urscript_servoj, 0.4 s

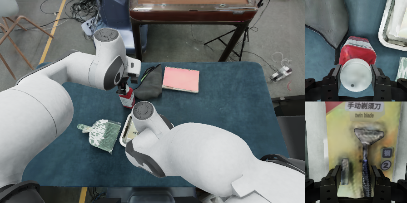R joints 16 19 12 -139 -11 158 100, 425 -12 37, 0 0 -100, -95 30 0, 40. L joints -10 21 -6 -108 2 128 33, 602 84 180, -1 0 -100, -100 9 1, 38. Camera 244 -38 860, 39 -1 -92, -2 -100 0
servoj([0.2724, 0.3336, 0.2123, -2.4319, -0.1975, 2.7557, 1.7418]) # right
rq_move(136) # right
servoj([-0.1697, 0.3578, -0.1018, -1.8886, 0.0430, 2.2366, 0.5761]) # left
rq_move(140) # left

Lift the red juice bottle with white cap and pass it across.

servoj([0.2790, 0.3653, 0.2055, -2.4056, -0.1976, 2.7589, 1.7402]) # right
rq_move(255) # right
servoj([-0.1698, 0.3578, -0.1018, -1.8886, 0.0420, 2.2366, 0.5761]) # left
rq_move(255) # left
